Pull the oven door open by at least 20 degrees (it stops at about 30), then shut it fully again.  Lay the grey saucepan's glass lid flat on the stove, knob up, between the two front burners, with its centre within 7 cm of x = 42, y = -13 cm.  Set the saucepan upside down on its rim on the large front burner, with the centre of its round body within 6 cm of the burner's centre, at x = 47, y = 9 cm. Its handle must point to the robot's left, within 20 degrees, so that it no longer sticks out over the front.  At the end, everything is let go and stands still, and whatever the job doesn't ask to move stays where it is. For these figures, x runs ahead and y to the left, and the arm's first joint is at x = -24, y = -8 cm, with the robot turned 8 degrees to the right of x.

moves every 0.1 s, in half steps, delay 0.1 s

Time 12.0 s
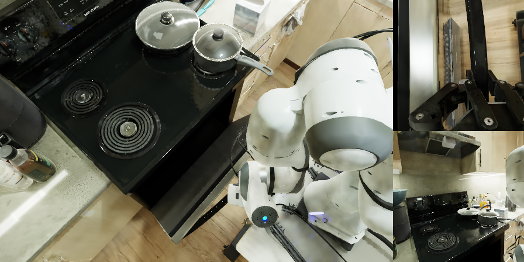C566 R551755312506586551568534435024e559587301

R434434562497494495490
R434436562497494493490
R431438564497494493490
R431440566496494493490
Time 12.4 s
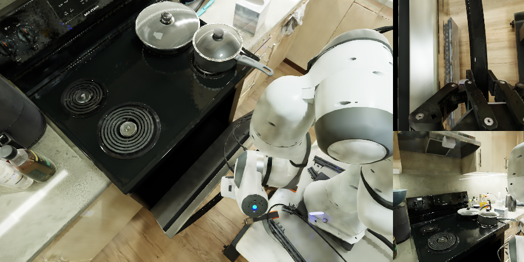C566 R547752316509587548569529434024e563584303

R429442565494494490490
R426442569494494492490
R426444571496494493490
R424446570496494493490
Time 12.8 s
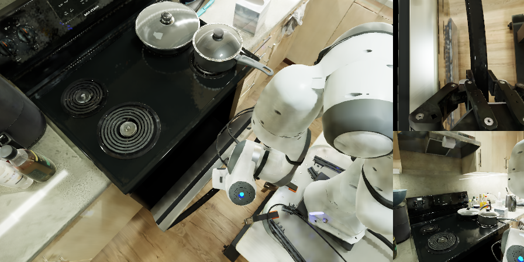C566 R542749321513588545570524433024e566582304

R423448572496494493490
R420448576497494495490
R418450577497494495490
R416450579497494495490
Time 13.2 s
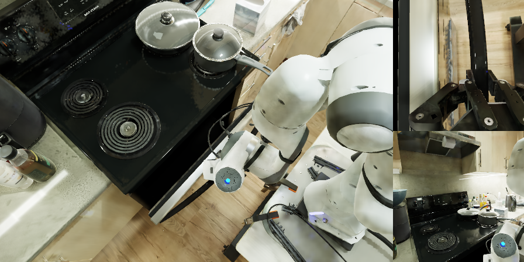C566 R536746326517589542571518432024e568582306

R413452580499494496490
R411454582502494500490
R410456584507496506490
R408458585512496509490
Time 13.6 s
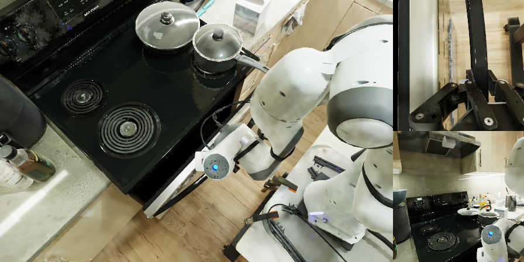C566 R531744331519590538572514432024e569581307

R405460588516496512490
R403462590519496515490
R402464592519494515490
R402466592521496517490
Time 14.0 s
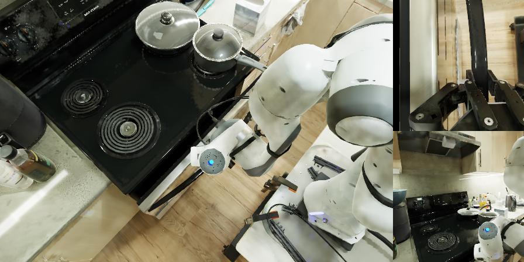C566 R526742335516590540572517432025e569582308

R405470590521498515490
R413472582519498515490
R421476574518498512490
R431480566516500510490
